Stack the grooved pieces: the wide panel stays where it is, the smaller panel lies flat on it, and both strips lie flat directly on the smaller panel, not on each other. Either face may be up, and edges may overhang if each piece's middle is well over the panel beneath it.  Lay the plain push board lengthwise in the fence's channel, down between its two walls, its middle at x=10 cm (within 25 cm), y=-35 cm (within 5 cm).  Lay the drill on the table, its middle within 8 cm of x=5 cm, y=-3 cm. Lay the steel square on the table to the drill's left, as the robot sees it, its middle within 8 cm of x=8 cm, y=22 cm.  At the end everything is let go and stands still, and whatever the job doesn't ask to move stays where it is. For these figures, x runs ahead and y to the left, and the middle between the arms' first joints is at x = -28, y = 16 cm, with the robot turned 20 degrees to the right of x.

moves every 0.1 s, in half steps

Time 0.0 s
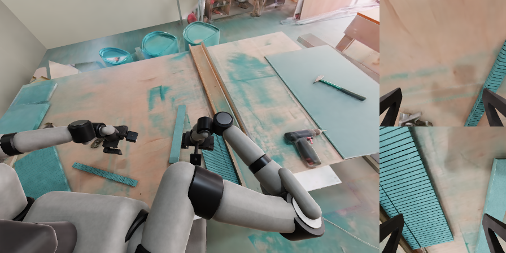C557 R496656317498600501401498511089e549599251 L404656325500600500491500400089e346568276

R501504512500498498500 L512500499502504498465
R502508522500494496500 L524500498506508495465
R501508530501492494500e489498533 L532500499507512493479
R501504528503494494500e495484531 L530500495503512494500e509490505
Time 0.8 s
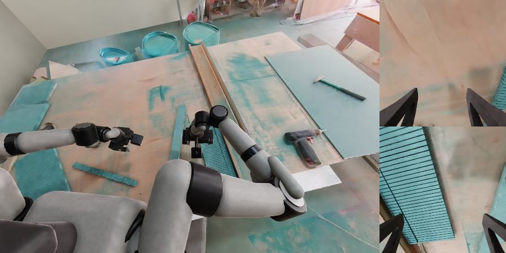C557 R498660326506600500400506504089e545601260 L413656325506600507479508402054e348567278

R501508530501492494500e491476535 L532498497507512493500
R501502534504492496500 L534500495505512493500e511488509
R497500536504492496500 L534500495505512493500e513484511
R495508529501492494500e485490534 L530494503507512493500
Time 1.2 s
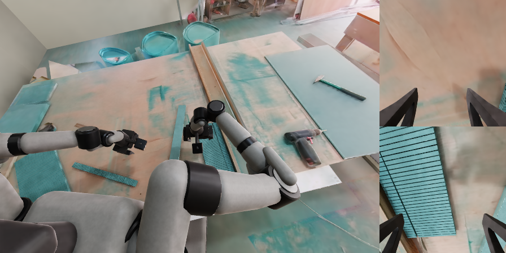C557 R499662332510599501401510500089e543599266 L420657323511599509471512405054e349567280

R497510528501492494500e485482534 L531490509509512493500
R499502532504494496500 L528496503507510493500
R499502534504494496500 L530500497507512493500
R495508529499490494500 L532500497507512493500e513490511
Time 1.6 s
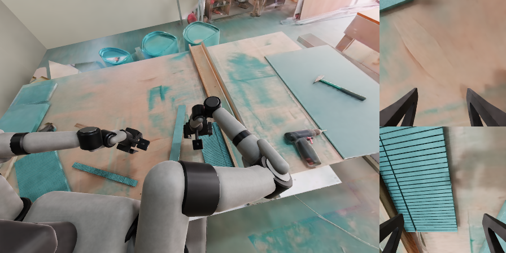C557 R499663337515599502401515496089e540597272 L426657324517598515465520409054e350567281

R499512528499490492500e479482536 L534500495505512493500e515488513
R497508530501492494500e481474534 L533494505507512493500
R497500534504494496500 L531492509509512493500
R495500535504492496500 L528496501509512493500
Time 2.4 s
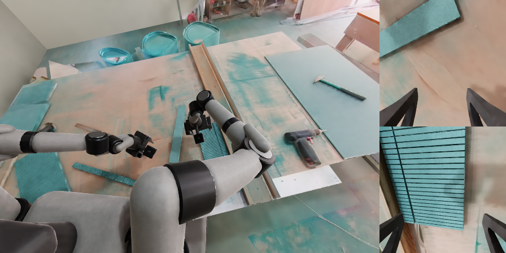C557 R501668348525597504404525488089e532593283 L438658322528594519452531418054e354566286

R492504527502494498500 L531492505507512493500
R492510519500494500500 L528496503509512493500
R494512517500496500500e484498518 L530498501509512493500
R496514516500496498500e482496518 L530502497507512493500
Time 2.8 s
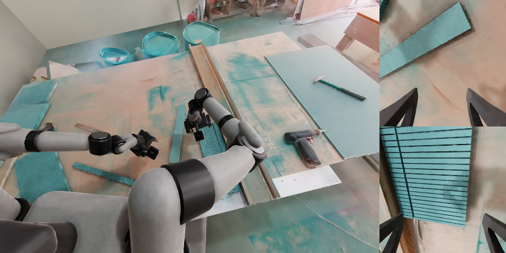C557 R502670351527596504405527485089e529594286 L444657323534591523447539425054e356567288

R496510518502494498500 L530502497505512493500e515498515
R491510515 L530502497505512493500e515496515
R491512509500498502500 L530496501507512493500
R495516507 L532494503507512493500
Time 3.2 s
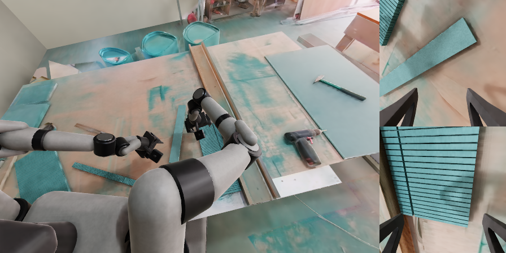C557 R502672354529596506406529483089e526595288 L450657322541588523442544431054e359568290

R495514507498496500500 L530498501507512493500
R495512507e489498509 L530500499507512493500
R493512507e491496507 L528502497507512493500
R494510505 L530502495505512493500
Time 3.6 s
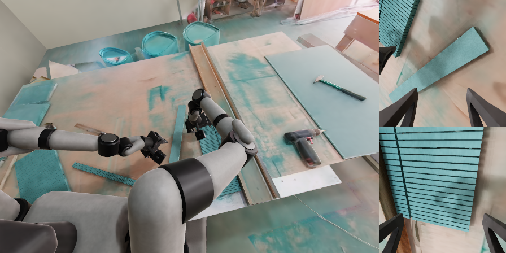C557 R503675355529596505406530482089e524595290 L456657322546585525439551440054e361570293

R492508505 L530502495505512493500
R492510503 L532502497505512493500
R494514501 L530502497505512493500
R494512503 L530502495505512493500
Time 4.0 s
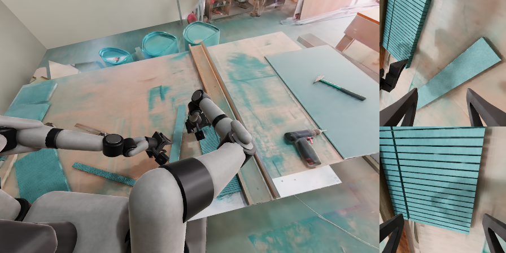C557 R503676355530595506406530482089e524596290 L462657322552582524436556448054e363572295

R494508503e494494505 L530500495507512493500
R492508501e496490504 L530502495505512493500
R496506502 L530502495505512493500
R494506505 L530502497505512493500
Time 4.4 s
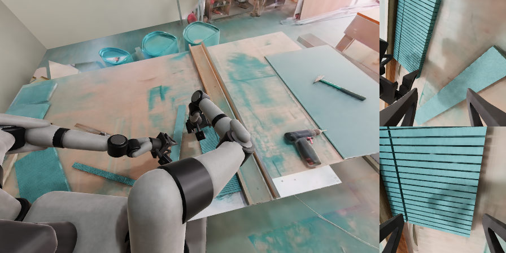C557 R503678356529596505406530482089e523596290 L468657321557578523434561456054e366574297

R494508503 L530500497505512491500
R492508499 L530500497505512491500
R492508499 L530500499507510493500
R494508501e496492504 L532500499507510493500
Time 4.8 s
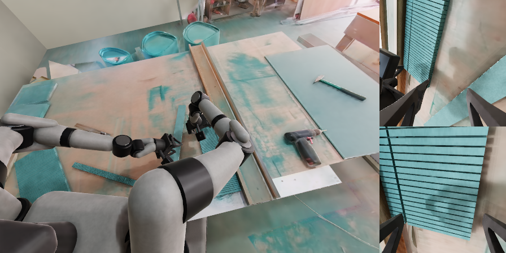C557 R503679356529596505406529482089e523596291 L474658320563575522434566465054e369576299

R494506501e496490504 L526498498503508494500
R496502502 L522500498504508496500
R494502503 L524498502506510495500
R494506501 L528498499505510493500
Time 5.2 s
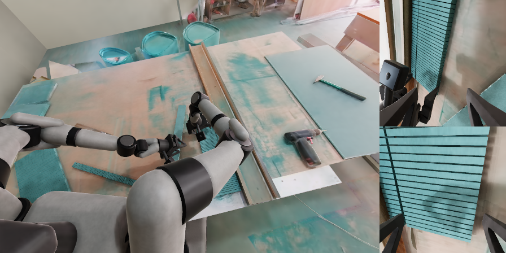C557 R504680356529595505406530482089e522595291 L478658320567572520434569472054e371578301

R492506501 L522498500503508494500
R492506501 L520498498504506496500
R492506501 L518498502504506496500
R492506499 L520498500504506496500
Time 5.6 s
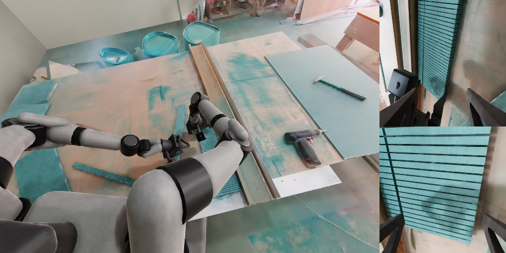C557 R504680356529595506406530481089e522595291 L482658319570569518434572477054e373580302

R492506499e496492504 L516500503504504496500
R492506499e496490504 L516498501502504496500
L514498499502504496500
R498498504 L512496501
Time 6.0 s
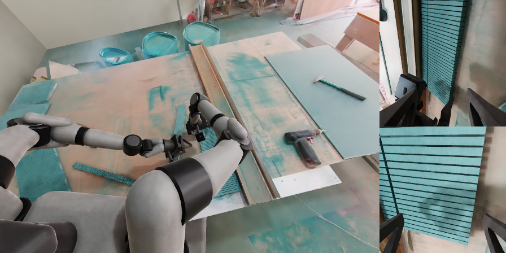C557 R503681356528596505406529482089e522594292 L485658319572568518435574480054e375581303

L512498501502504498500
L508500503
L508498503502502498500
L510498501502502498500
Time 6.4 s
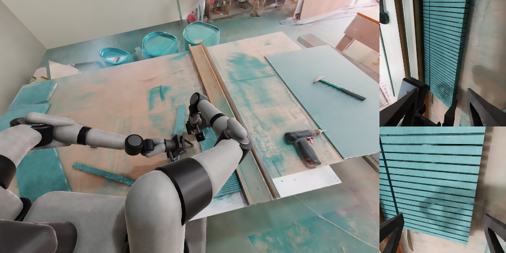C557 R503681356528596505406529481089e522594292 L487658319572567517435574483054e376582304

L510498501502504496500
L508498499
L508500501
L510498501502502498500
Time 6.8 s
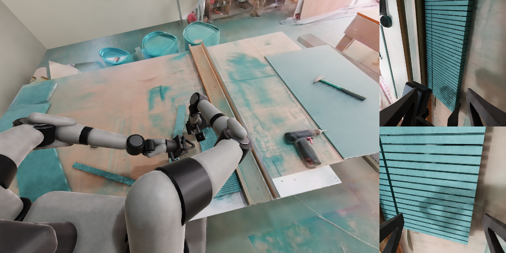C557 R503681356528596505406529481089e521594292 L488658318574566516436575485054e377583304

Re498488502 L508498503
Re498488502 L506498503502502498500
R500496502 L508498501
L508498501502502498500
